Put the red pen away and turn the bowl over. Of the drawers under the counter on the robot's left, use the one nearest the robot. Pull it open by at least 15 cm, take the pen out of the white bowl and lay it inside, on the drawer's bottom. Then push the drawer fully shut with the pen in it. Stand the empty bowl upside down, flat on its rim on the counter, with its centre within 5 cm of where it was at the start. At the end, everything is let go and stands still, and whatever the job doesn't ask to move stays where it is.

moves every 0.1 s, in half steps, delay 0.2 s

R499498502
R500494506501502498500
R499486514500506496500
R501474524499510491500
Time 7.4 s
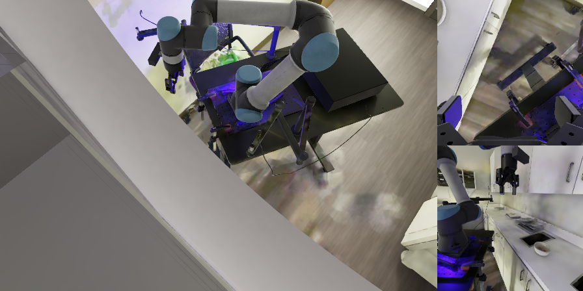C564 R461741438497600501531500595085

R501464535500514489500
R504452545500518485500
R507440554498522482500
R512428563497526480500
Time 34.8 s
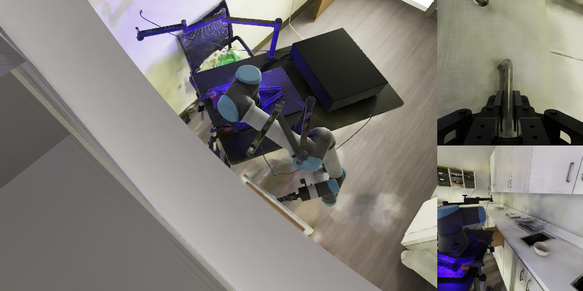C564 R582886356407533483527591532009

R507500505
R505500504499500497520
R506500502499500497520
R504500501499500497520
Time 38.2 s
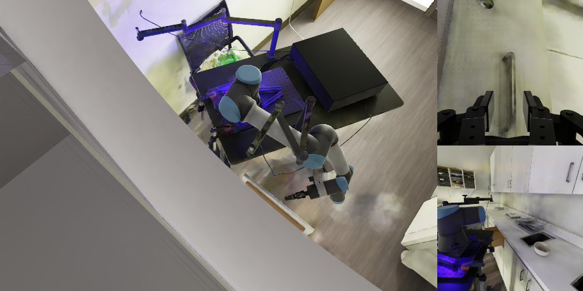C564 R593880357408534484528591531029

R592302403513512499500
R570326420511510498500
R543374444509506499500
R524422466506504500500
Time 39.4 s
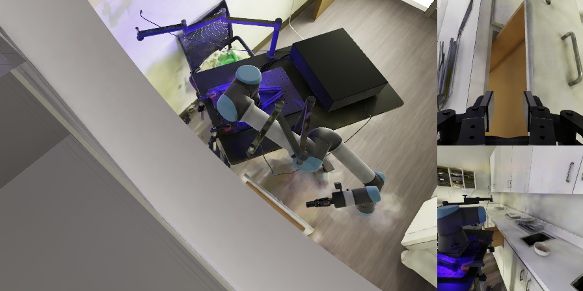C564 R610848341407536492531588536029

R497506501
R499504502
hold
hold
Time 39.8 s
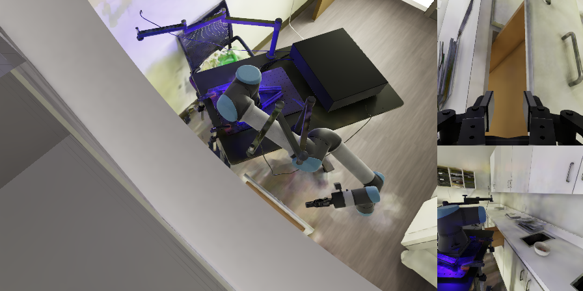C564 R610849341407536492531588537029

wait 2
R491498494500502500500
R465492480501510498500
R424482459501520496500
R372470437504534495500
R317456418505548493500
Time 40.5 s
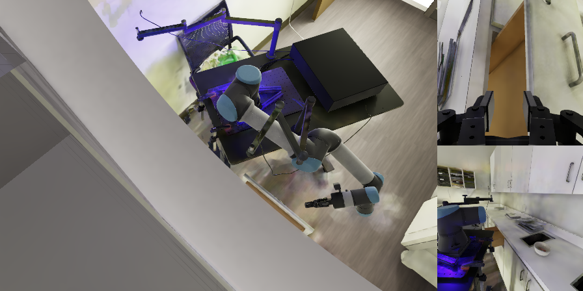C564 R608849340407536494531588536029

R264442406506562490500
R302450425506552491500
R264442427506560490500
R228434437507568488500
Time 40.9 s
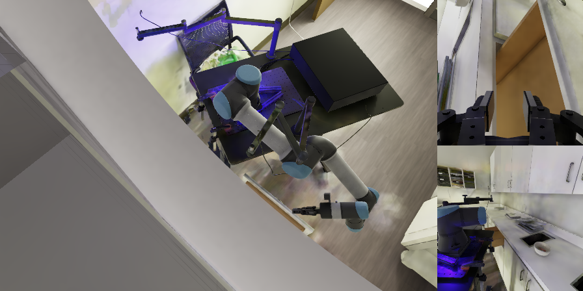C564 R589846331408538511539586532029

R276444451504556491500
R233434462504566489500
R301448476502548490500
R255438490503560488500
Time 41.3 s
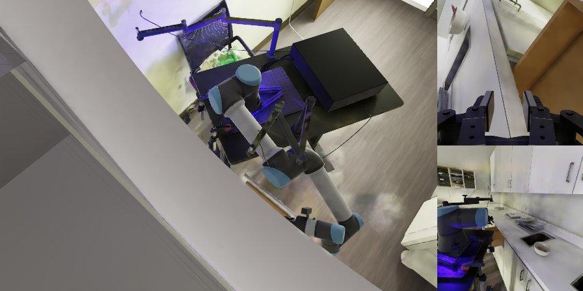C564 R560840324415540534549584523029

R211428507501570486500
R261438512501558487500
R225430532499566487500
R300446529500548489500
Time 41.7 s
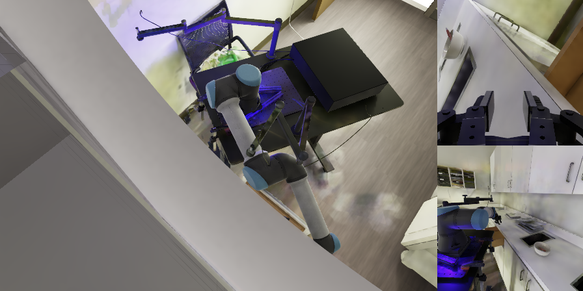C564 R531834322428543554557581512029

R270440550498556489500
R249434571499562487500
R297444562498550489500
R284440581496554488500
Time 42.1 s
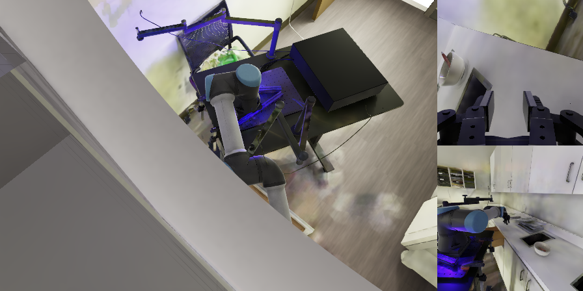C564 R502828326445546570562578498029

R293440591495554490500
R299440597495552490500
R322446593495548491500
R365456576497538492500
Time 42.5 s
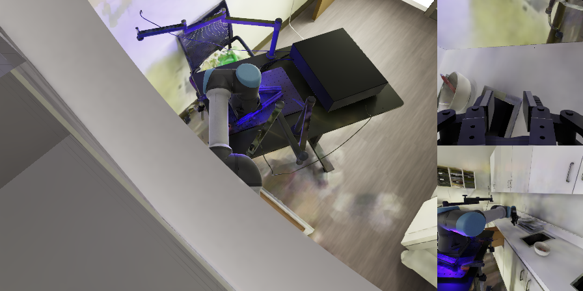C564 R476822335464549580563575483029

R411466551498526495500
R449474532497514497500
R473480515498508499500
R487484506
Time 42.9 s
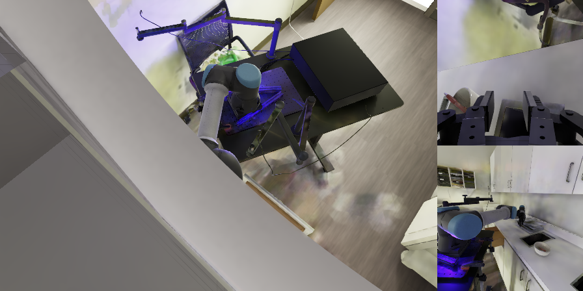C564 R459818345479550584562573472029

R493488502
R496490499
R498490499
R499492497
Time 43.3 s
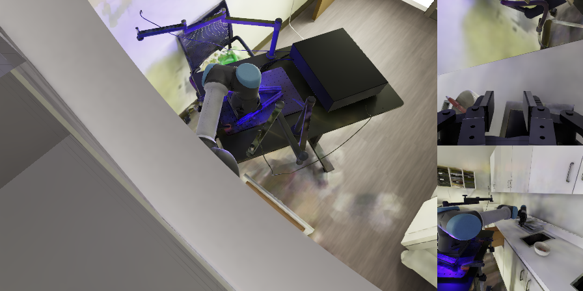C564 R456817346481550584561573470029

R501494498
hold
hold
hold
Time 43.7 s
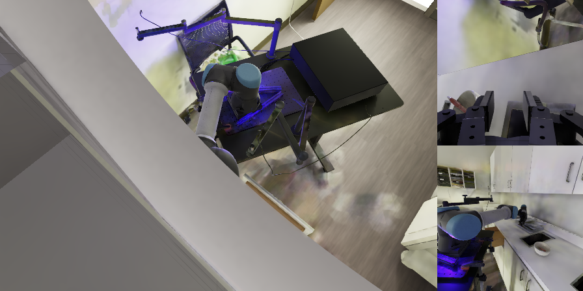C564 R456816346482551584561573469029

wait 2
R499502502499500497500
R494504504498498495500
R487506510495498490500
R478508517492498482500
R469510524489498474500
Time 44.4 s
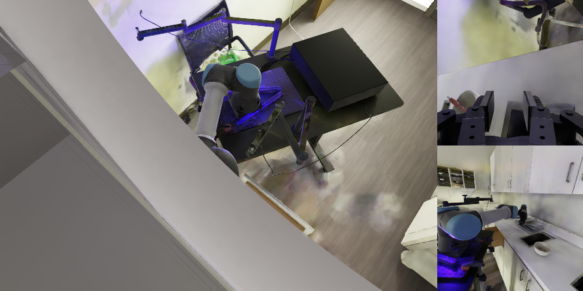C564 R456816346482551584562572469029

R460514531485496468500
R451516537480494462500
R444518545476492456500
R438518549473488453500
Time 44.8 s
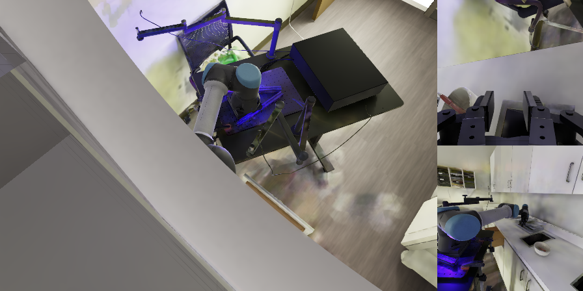C564 R453817349486556581569565467029

R432520553468486451500
R426520557464482449500
R421520559460478448500
R418520562455474450500
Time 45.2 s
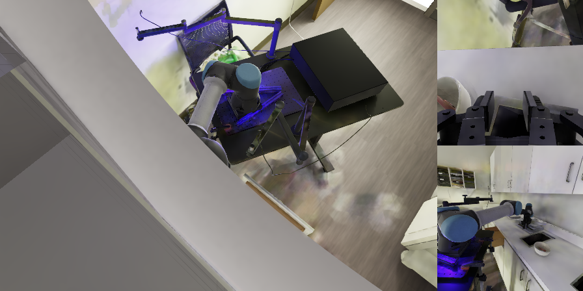C564 R446819354495567574581547464029

R414518565452468451500
R414518567449464454500
R411514568447460460500
R410512570446458464500
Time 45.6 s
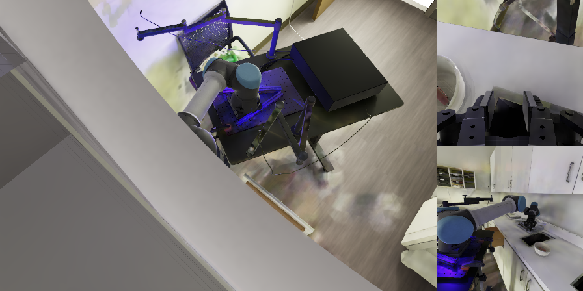C564 R436821361503579561592522467029

R412510571445456470500
R412506571446454474500
R415502570445452481500
R417500570448450486500
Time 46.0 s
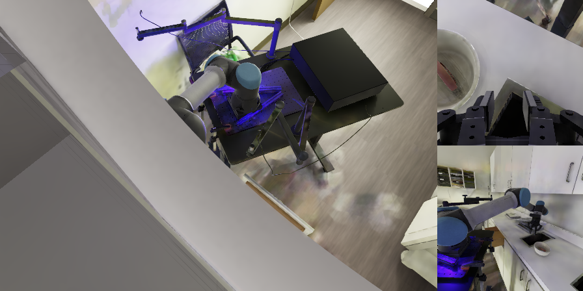C564 R426823369508590543598500480029

R420496567452450492500
R424494567454452497500
R430492563459454501500
R435492561462456504500
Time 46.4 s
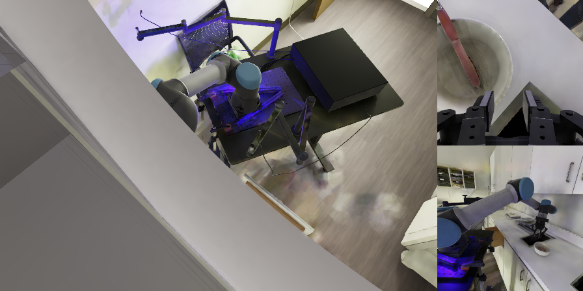C564 R416823377508597524600491501029

R444490555467460507500
R451490549471464508500
R460490542477470508500
R467492534482476508500
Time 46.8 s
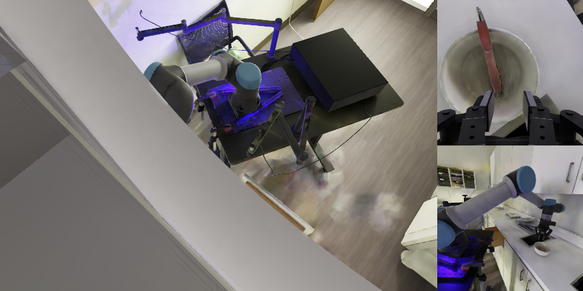C564 R408822385504599509598494521029

R477494525487484506500
R485498518492490503500
R491498512495494502500
R495500507
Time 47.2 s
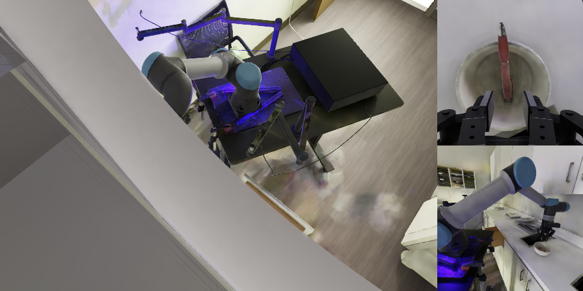C564 R404821389501600501595499531029

R496500505
hold
hold
hold
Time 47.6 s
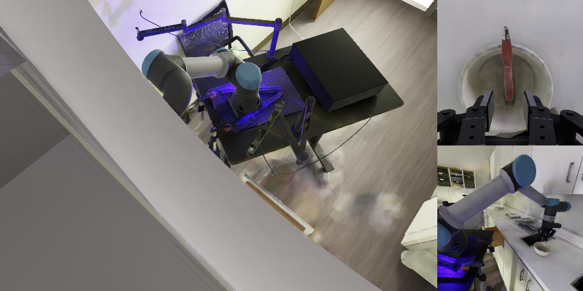C564 R403820390500600500594500533029

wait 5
R501500498500504500500
R501500498500510500500
R502502501500516500500
R500502500500522500500
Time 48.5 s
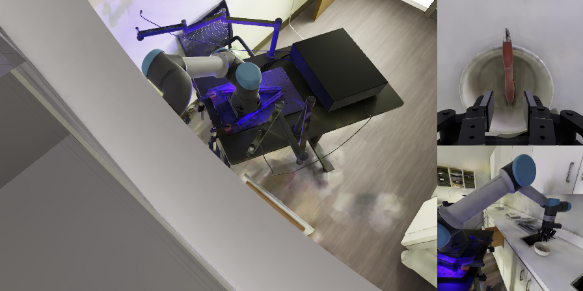C564 R403820390500600499594500533029

R500502500500530500500
R500502500500536500500
R500502500500542500500
R500502500500548500500
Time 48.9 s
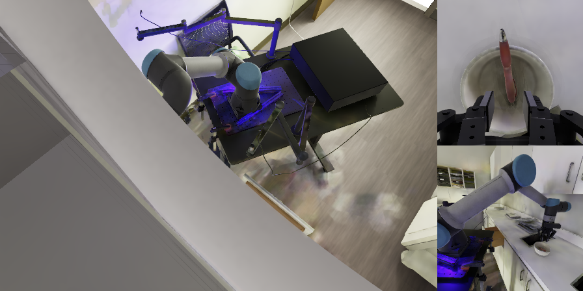C564 R403821390500600499597500525029

R500504500500554500500
R499504502500560500500
R499504502500566500500
R499506502500570500500
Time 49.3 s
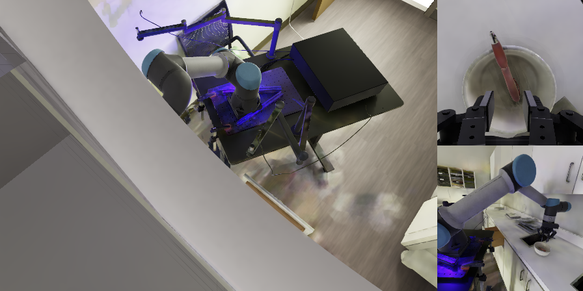C564 R403821390500600499600500505029

R499506502501574498500
R499506504501578498500
R499508504501582498500
R499508504501584498500
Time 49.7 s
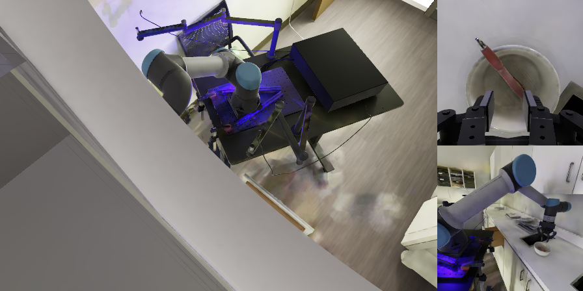C564 R403821390500600499597500477029

R500510504500586500500
R500510504500588500500
R500510504500590500500
R499510504500592500500
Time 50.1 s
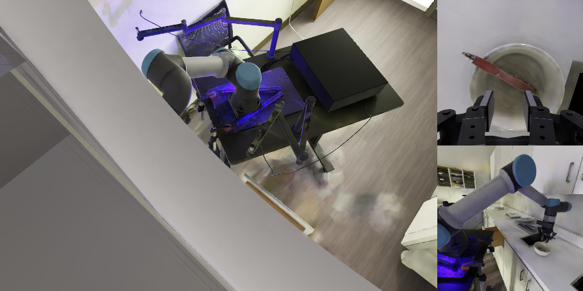C564 R403821390500600500584500445029

R499508504501594498500
R499508504501594498500
R499508504501594498500
R499510504501594498500
